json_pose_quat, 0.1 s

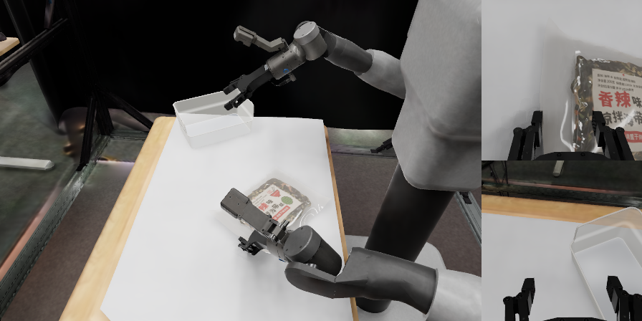R 469 -215 184, 81 14 -58, 17 -99 0, 72. L 378 110 35, 42 -63 -65, -56 -75 37, 50. Camera 350 596 680, 8 -75 -66, -99 -10 0
{"right": {"position": [0.469, -0.215, 0.184], "rotation": [0.037, -0.885, -0.075, -0.459], "gripper": 0.072}, "left": {"position": [0.378, 0.110, 0.035], "rotation": [0.283, 0.883, -0.216, 0.307], "gripper": 0.050}}

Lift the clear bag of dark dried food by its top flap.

{"left": {"position": [0.376, 0.108, 0.039], "rotation": [0.286, 0.881, -0.215, 0.308], "gripper": 0.023}}
